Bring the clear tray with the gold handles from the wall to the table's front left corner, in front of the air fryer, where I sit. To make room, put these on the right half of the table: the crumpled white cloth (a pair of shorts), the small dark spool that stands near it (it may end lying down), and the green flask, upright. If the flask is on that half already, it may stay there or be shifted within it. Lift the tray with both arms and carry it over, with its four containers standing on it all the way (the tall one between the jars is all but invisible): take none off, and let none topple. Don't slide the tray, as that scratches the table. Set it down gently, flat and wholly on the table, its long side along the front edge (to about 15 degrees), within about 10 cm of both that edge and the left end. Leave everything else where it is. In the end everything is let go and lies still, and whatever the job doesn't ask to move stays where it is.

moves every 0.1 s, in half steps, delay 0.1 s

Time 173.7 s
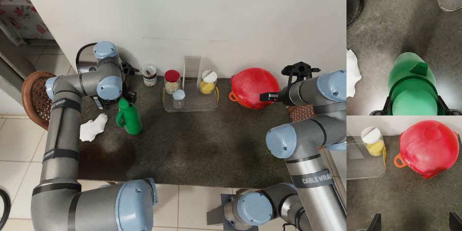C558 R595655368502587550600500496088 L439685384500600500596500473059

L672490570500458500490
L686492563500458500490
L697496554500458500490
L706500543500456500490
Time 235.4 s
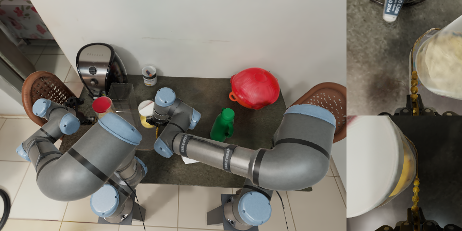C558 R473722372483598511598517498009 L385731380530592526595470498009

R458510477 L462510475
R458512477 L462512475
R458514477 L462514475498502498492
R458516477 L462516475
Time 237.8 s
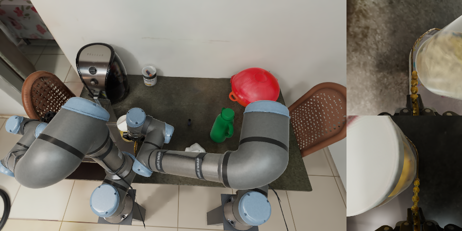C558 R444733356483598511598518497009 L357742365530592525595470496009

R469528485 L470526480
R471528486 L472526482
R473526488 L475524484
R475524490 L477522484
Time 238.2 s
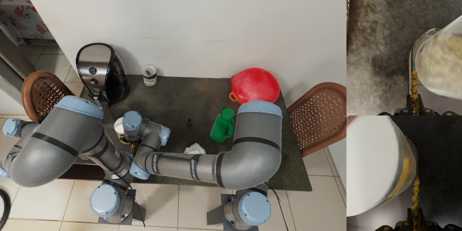C558 R440736354483598511598518496009 L352745363530592525595470496009

R477522492 L479520486
R479520492 L481520488
R481520494 L483518487
R483518493 L485516489
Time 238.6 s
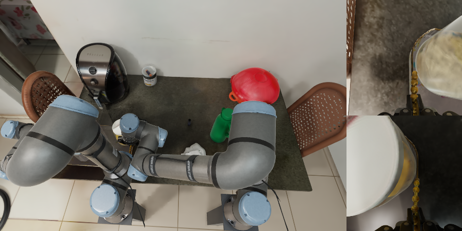C558 R438738352483598511598518496009 L350747362530592525595470496009

R485516493 L487516489
R486516495 L489514489
R488514495 L491512491
R492514499 L493512493
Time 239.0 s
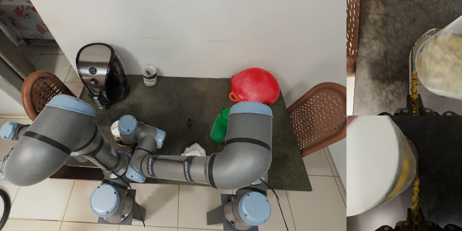C558 R436739352483598511598518496009 L348748361530592525595470496009

R494516498 L498514494
R498516500 L500514494
R498516500 L500514496
R500516502 L502514496
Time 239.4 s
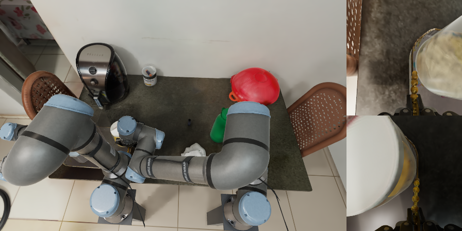C558 R435740351483598511598518496009 L347749361530592525595470496009

R500516502 L504514496
R502516502 L504514496
R502516502 L504514496
R502516502 L504514496
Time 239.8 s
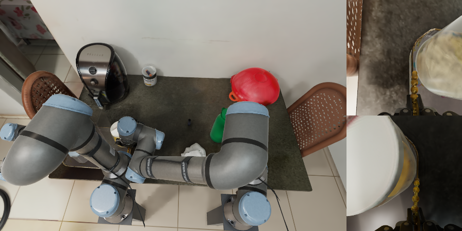C558 R435741351483598511598518496009 L347750361530592525595470496009

R502516502 L504514496
R502518500 L504514496
R502518500 L504514496
R502518500 L506514496
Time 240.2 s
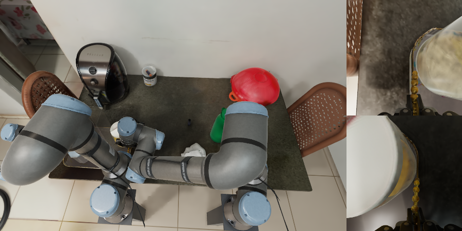C558 R435742351482598511598518496009 L347751361530592525595470496009

R504518502 L505514494
R504516502 L505512494
R504512502 L505510494
R502512502 L506508496
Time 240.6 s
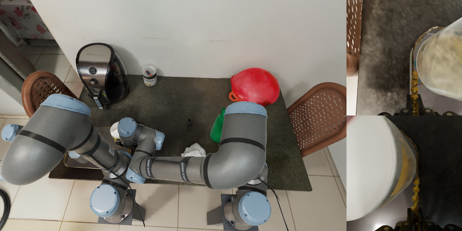C558 R435743351482598511598518496009 L347752361530592525595470496009

R502510502 L504506496
R502510502 L504506496
R502510502 L504504496
R504510502 L506504496
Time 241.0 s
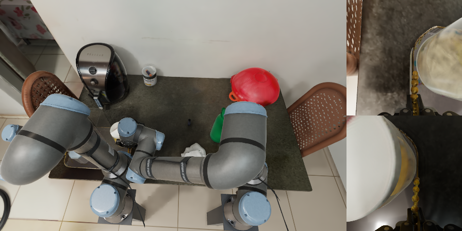C558 R435743351482598511598518496009 L347753361530592525595470497009

R504510502 L506502498
R504510502 L506502498
R504510502 L506502498
R504510502 L506502498
R504510502 L506502498
R504510502 L506502498
R504510502 L506502498
R504510502 L506502498
R504508502 L506502498
R504508502500502498519 L504502498500502498519
R504508500500502498519 L504502498500502498519
R504508500500502498519 L504500498500502498519
R504508500500500498519 L504500498500500498519
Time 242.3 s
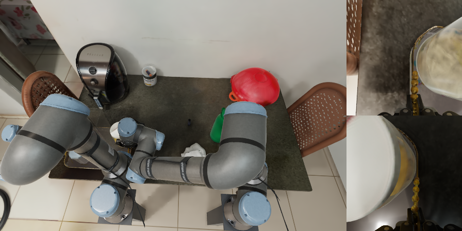C558 R435743351482598511598518496012 L347753361530592525595469496011

R506496500500500498513 L498488496500500500515
R508484497 L494478495
R510472497 L489468491
R510460497 L485458489
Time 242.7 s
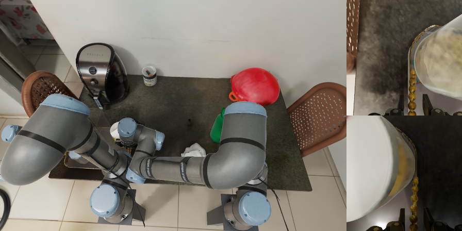C558 R435743351483598511598517496028 L347752360531592525595469496028

R508454497 L483456487
R508450495 L483454487
R508450495 L483452487
R508450495 L483452487
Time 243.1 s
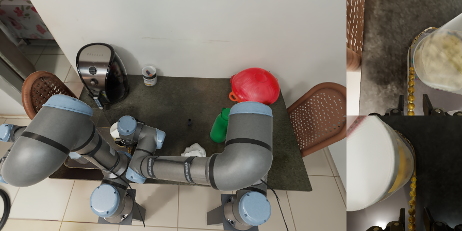C558 R436738351483598511598517496028 L346747359531592525595469496028

R510450495 L483452487
R510450495 L483452487
R510450495 L483452487
R508452495 L483454487
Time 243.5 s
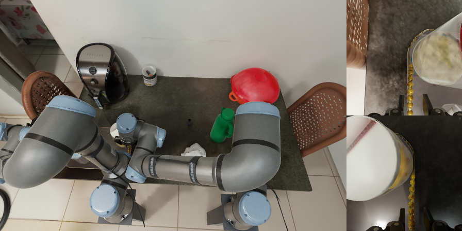C558 R437731350483598511598517496028 L344741357531592525595469496028

R508452495500500500532 L483454487500500500532
R508452495500500500532 L483454487500500500532
R510450495500500500532 L483452487500500500532
R510452495500500500532 L483452487500500500532
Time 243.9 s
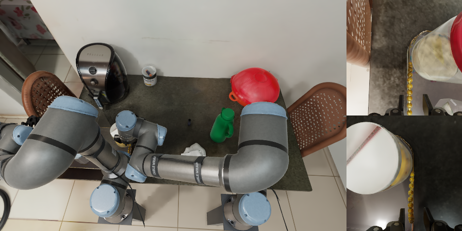C558 R438726349483598511598517496039 L342736356531592525595469496037

R508462497500500500521 L485464489500500500522
R504474498500500500507 L489474493500500502508
R502486500 L494484495
R500492500 L496492496
